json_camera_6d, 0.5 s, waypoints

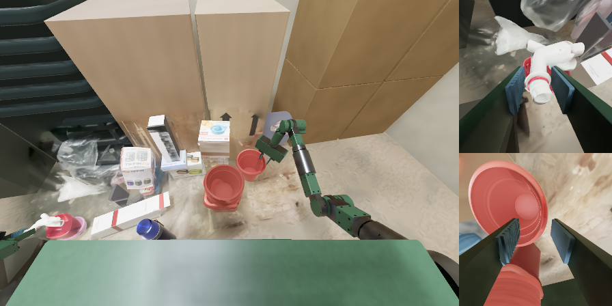R 199 40 896, -11 54 83, 78 56 -26, 42. L -904 352 696, 5 -13 99, 100 4 -4, 34. Base. Camera 972, -1 -62 -79
{"right": {"position": [0.199, 0.040, 0.896], "rotation": [0.612, -0.624, 0.487, 0.783, 0.564, -0.262], "gripper": 0.042}, "left": {"position": [-0.904, 0.352, 0.696], "rotation": [0.032, -0.991, -0.127, 0.998, 0.038, -0.043], "gripper": 0.034}, "base": [0.000, 0.000, 0.000]}

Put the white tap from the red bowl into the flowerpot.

{"right": {"position": [0.199, 0.040, 0.896], "rotation": [0.611, -0.624, 0.487, 0.784, 0.562, -0.263], "gripper": 0.042}, "left": {"position": [-0.904, 0.341, 0.675], "rotation": [0.032, -0.992, -0.119, 0.998, 0.037, -0.044], "gripper": 0.000}, "base": [0.000, 0.000, 0.003]}
